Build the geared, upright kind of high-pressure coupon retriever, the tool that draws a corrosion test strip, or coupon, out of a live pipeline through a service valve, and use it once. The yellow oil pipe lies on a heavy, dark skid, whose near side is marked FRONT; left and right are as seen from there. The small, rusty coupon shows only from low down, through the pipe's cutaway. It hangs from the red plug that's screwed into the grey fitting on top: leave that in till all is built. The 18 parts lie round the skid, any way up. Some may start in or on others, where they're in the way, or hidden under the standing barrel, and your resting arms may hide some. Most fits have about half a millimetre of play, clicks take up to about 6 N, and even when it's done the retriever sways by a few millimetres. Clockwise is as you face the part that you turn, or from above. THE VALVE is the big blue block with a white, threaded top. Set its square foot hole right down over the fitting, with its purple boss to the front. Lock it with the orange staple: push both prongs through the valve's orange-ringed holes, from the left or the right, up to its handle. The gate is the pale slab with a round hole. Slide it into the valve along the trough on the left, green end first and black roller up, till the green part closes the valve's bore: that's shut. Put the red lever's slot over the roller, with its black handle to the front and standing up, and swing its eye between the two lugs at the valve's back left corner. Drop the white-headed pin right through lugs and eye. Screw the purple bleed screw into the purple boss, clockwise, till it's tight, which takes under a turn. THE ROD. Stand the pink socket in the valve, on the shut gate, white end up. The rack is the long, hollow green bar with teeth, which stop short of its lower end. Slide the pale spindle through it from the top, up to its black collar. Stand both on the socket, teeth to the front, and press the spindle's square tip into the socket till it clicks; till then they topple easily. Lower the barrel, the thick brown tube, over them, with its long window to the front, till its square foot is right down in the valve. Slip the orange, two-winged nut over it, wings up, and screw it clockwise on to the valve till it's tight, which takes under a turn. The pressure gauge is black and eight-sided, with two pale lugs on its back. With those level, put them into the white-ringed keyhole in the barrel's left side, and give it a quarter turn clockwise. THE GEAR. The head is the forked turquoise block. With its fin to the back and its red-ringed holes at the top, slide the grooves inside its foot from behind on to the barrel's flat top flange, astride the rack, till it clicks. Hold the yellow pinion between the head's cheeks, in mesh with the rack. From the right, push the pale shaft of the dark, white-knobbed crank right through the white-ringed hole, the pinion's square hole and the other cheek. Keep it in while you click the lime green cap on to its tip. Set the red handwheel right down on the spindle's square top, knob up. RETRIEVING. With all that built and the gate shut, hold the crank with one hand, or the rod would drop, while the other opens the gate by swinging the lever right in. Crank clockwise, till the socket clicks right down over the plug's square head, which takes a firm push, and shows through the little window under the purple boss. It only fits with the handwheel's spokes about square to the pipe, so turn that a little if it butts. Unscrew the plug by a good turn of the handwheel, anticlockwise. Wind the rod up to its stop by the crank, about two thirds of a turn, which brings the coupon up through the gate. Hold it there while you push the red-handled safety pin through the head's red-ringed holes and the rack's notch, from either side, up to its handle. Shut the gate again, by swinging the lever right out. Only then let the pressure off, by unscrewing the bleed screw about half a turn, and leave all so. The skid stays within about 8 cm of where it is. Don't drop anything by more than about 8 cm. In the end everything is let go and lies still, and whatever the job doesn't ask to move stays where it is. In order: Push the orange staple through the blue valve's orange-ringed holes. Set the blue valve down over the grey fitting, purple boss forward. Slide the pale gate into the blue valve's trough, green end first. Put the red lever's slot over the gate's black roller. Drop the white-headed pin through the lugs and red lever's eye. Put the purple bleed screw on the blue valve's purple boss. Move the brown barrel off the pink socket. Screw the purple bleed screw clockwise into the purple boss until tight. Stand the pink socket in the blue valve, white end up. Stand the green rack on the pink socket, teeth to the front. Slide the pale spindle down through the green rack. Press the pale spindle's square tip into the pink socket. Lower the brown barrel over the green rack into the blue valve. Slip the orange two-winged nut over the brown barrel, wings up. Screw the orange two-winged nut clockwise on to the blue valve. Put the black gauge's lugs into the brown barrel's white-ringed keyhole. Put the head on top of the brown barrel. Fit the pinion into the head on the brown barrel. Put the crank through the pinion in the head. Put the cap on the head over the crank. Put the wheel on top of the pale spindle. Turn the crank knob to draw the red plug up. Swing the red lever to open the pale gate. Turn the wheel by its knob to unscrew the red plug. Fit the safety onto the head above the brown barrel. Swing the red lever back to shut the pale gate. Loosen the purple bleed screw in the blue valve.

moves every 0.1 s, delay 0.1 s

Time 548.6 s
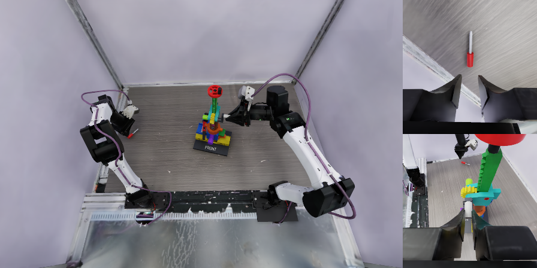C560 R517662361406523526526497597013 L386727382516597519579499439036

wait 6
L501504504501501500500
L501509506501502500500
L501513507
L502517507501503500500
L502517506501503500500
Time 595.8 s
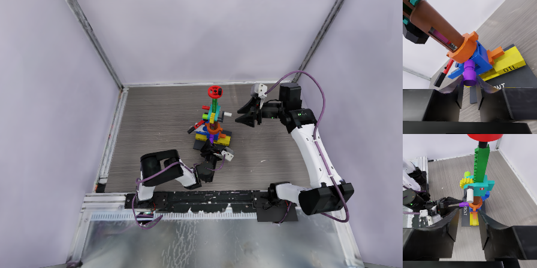C560 R527659360406523525525497597039 L503709360526500597576561480025

L500501498484503444490
L500501498484503444490
L501500498484503444490
L501500498484503444490
L501499498484503444490
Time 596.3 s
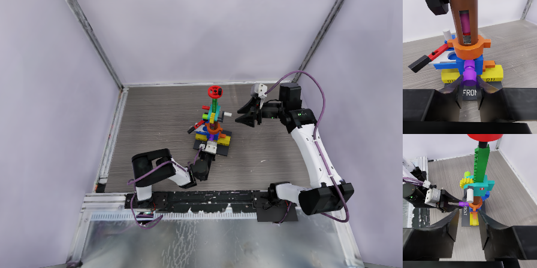C560 R527659360406523525525497597039 L503709360526499596596507474025

L501499498485504443490
L500498498485504443490
L500497498485504443490
L500497498485503443490
L500499499485502447490
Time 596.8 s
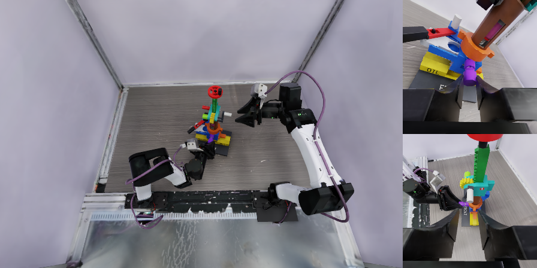C560 R527659360406523525525497597039 L503710360527499596580445477025

L499501499486502451490
L499501499486502450490
L499501499486502448490
L499501499489502461490
L499501499493502475490
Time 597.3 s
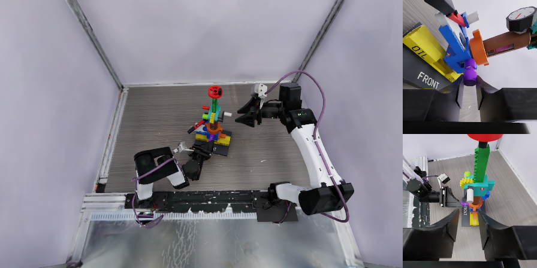C560 R527659360406523525525497597039 L503710360526499597535407489025

L499500499497502487490
L499501500498502493490
L499501500499502495490
L499501500500502497490
hold
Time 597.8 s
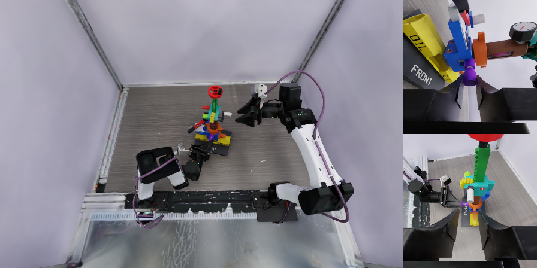C560 R527659360406523525525497597039 L503710360526499597515401495025

hold
hold
hold
hold
hold
